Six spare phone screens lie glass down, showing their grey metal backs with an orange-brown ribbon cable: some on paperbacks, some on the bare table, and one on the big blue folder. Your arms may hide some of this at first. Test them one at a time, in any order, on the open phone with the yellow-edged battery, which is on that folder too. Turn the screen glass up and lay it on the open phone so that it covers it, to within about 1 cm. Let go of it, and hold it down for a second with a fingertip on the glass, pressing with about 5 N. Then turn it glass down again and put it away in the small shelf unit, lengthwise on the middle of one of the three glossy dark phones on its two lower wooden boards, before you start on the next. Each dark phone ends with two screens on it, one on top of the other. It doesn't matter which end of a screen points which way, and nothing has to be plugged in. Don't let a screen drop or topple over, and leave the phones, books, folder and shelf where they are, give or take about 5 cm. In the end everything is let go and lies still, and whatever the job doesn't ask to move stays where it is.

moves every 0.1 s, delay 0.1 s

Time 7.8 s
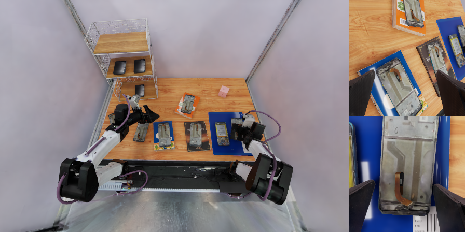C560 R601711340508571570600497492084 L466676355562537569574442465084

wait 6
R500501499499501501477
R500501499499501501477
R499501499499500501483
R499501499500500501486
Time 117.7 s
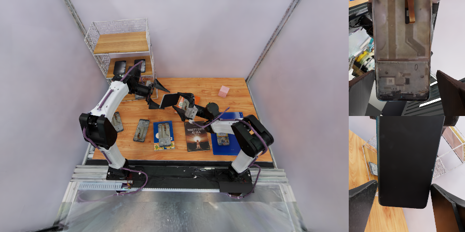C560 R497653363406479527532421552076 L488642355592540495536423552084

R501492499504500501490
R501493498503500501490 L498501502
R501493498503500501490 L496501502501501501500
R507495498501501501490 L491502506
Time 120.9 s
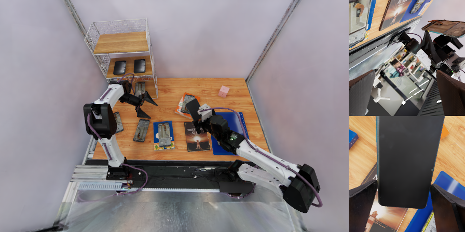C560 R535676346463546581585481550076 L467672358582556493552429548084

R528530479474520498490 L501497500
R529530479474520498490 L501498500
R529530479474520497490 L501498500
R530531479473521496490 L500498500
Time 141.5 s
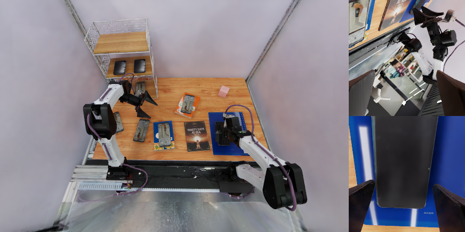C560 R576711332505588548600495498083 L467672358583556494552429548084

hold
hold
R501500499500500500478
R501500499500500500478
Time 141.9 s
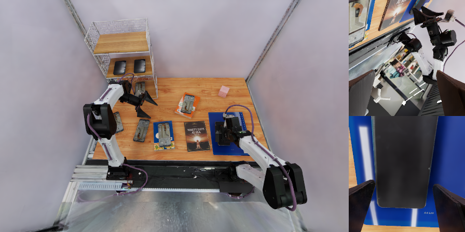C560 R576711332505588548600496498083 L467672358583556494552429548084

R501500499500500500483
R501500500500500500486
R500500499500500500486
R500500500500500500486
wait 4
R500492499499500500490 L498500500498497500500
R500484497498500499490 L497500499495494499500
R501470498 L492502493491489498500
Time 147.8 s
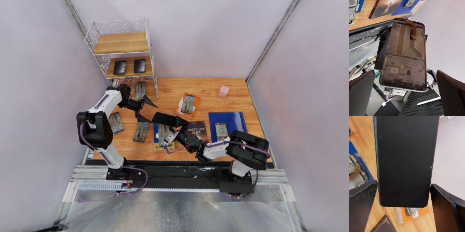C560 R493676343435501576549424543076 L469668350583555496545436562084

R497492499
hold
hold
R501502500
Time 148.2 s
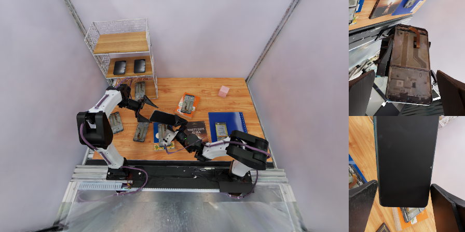C560 R491673342434497575551425542076 L469668350583555496545436562084

R501502500
R501502500
R501502500
R501502500
R501502500
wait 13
L501499498
L502498496
L504496492
L506494489
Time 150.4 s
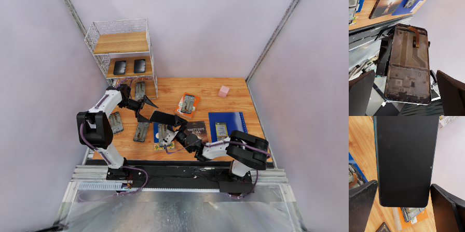C560 R491673342434498575551425542076 L469668350583555496545436563084

L508493486
L509491484501500499500
L507491486
L506490491
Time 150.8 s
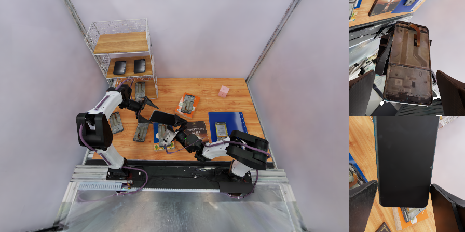C560 R491673342434498575551425542076 L470668348583555495545438564084

L506491494
L506491495504502499500
L506489495507503499500
L506488495512506498500
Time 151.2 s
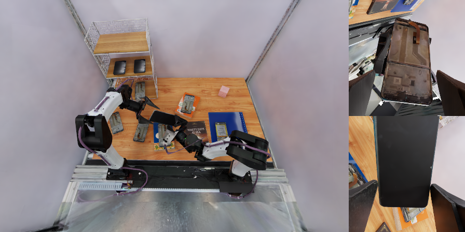C560 R491673342434498575551425542076 L471667347583555495545438564084

L505487495516508498500
L504486495519509498500
L504485495520510497500
L503486496519509497500
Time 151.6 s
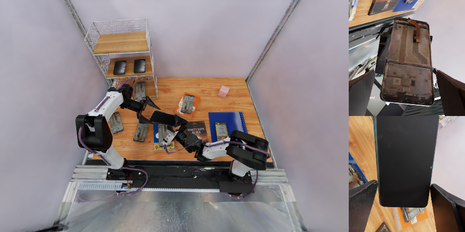C560 R491673342434498575551425542076 L472666346583555495547435560084

L502488496517508497500
L502489496513506498500
L502489496511505498500
L503489496509504498500
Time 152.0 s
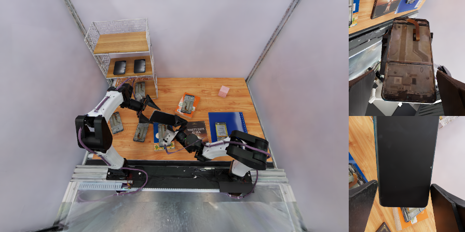C560 R491673342434498575551425542076 L472666346583555495550429550084

L503489496508503498500
L503489496507503498500
L503490497506502498500
L502492498504501498500
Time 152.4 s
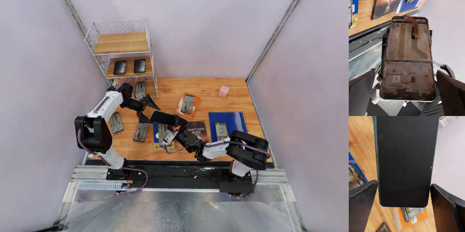C560 R491673342434497575551425542076 L472665346583555496550427546084

L502495498
R500503501 L502497498
R500503501 L501498498
R501504501 L501498498
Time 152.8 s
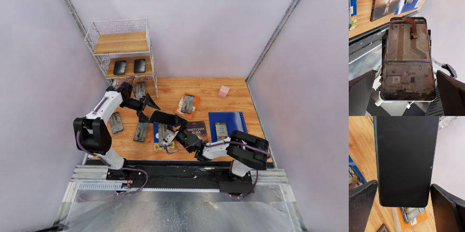C560 R491672342434496575551425542076 L473663346584555498550425543084

R500504501 L501498498
R501504501 L501498498
R501504501 L501498499
R500503501 L501498499
R500503501 L501498499
R500503501 L501498499
R500503501 L501498499
R500503501 L501499499
R500503501 L501499499
R500503501 L501499499
R500503501 L501499499
L499503501
L497503502
L497503502
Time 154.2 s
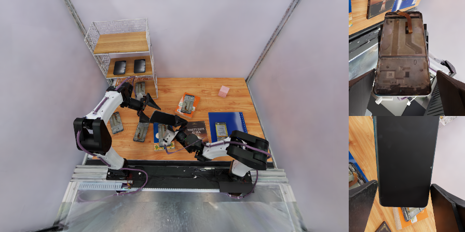C560 R491673342435498576550424542076 L474662345585552497549423542084

L498503502
L498503502
L497504501500499502478
L496505500500499502478
L497505500500499502483
R498500499 L497504500500499502486
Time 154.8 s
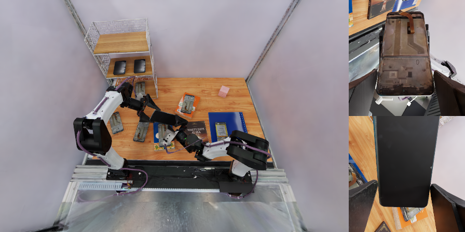C560 R492673343435498576551425541076 L473662345585553497549424542076

L497504500500499502486
L497504500500499502486
L497504500
L497504500
L498504500
L498504500
L498504500
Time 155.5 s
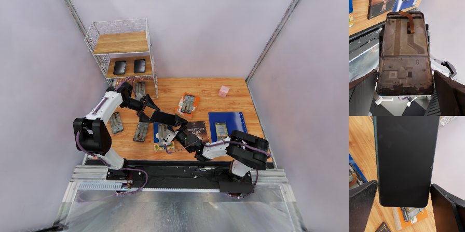C560 R491673342435497576551425541076 L473662345585553497549424542076

L498504501
L499503501
L499503501
L499503501
L499503501
L499503501
L499503500
L499503501
L499503501
L499503500
L499503500
L499503500
L499502500
L499502500
L500502500
R500499500500500500514
R500499500500500500509
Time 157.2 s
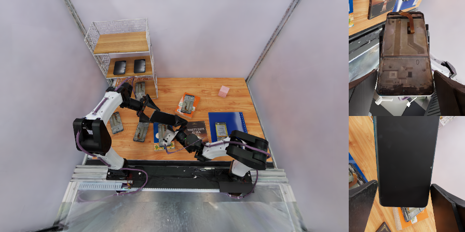C560 R491673342435498576551425542076 L473663345585553497549424542076

R500499499500500500508
R501496500 L501498501
R505496498500502502500 L503495501500500496490
R508498496500503501500 L503493501500501495490
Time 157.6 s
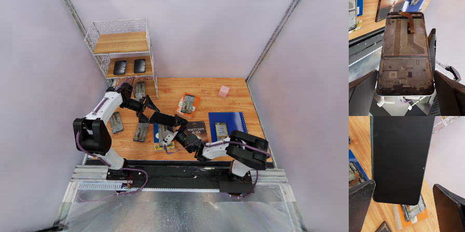C560 R491674342434499575549424542083 L472665345582558498553427543076

R511500489499501500500 L500495507500500496490
R513501482499500498500 L497497513501499497490
R515494486500494500500 L494499518506498501490
R513487493500490503500 L491501521512497505490
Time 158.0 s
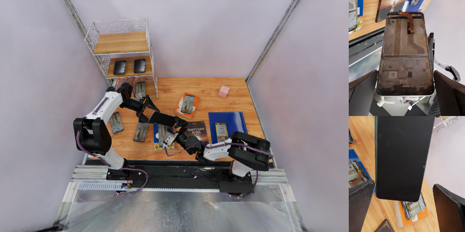C560 R491674340434499575549424543083 L472665345582558497553427543076

R513477506503484506500 L488503519517496510490
R512471514505479508500 L486505517521495514490
R508479509504481506500 L488502513518496511490
R509478503506477505500 L487500512520495512490
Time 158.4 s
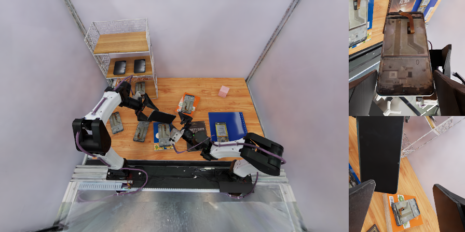C560 R497666344427492568549425544083 L469667349577563506558427536076

R510474496508472505500 L486500515521494514490
R521470496511470504500 L483503517523493516490
R530467495513471503500 L482500519525492517490
R520476484511473502500 L485498519521493513490
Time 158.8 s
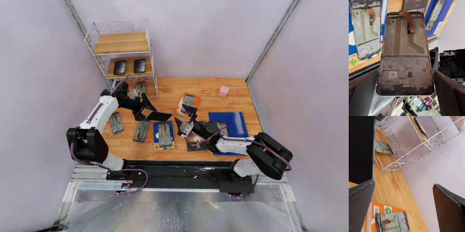C560 R503658350417485554544423546083 L465668350568570520565429526076

R520484482509478499500 L486499519519493512490
R523491485507484498500 L486500519519493512490
R530493492506489498500 L487500518518493512490
R528495497504495499500 L486497518521493514490
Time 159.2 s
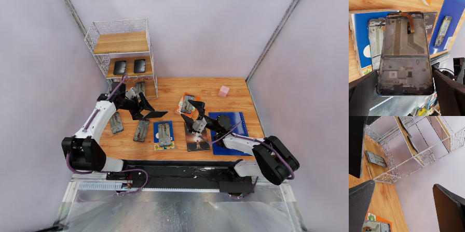C560 R511650350410479538537418543083 L461669353559573534572433519076

R519500496501496499500 L485493520525492515490
R508504493499497500500 L484493521527492517490
R505505493498498500500 L482493522529491517490
R504506494497498500500 L481490525530491518490
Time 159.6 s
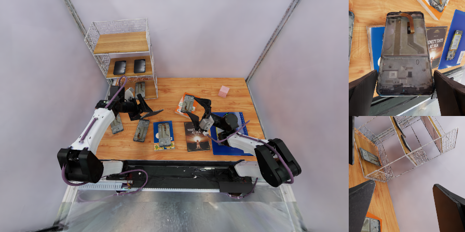C560 R517648351409478536536415540083 L457670353548574547578440514076

R504507495496499500500 L480490527530491519490
R504507495496499500500 L479487528531491519490
R504507496496500501500 L479484529532491519490
R504507497497500500500 L478482528533490519490
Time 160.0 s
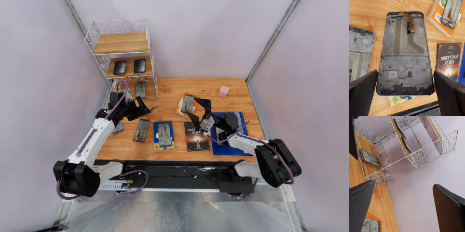C560 R517648350409478534535415540083 L452671355532568566588452507076

R502505499 L479478528533490518490
L479475528534489518490
L479473528534489518490
L479470527535489517490
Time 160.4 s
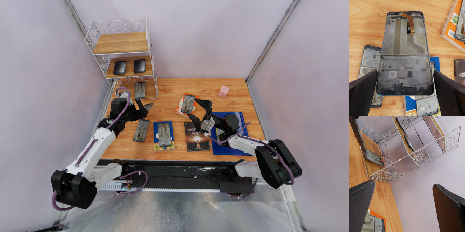C560 R518650349409479535535416542083 L447672357518557580594466503076

L478467526536488517490
L478463525537488516490
L479460523538488515490
L479456521538487514490
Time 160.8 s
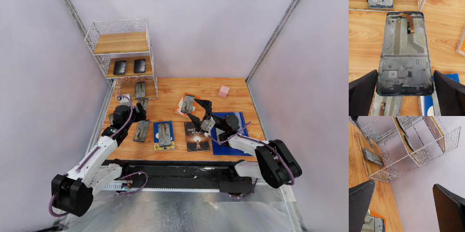C560 R518650349409479535535416542083 L443673360506540592598482502076

L479453519539487513490
L483455519538489511490
L487457518537491508490
L490471526529493505490
